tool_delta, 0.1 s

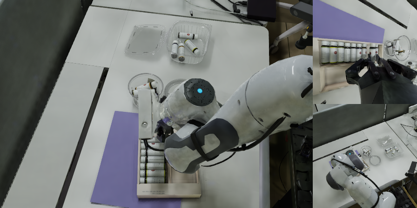R 5 930 582, -28 91 30, -2 -32 95, 21. Camera 996, 0 81 58, 100 0 0

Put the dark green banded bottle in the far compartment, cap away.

R499502498501500501479
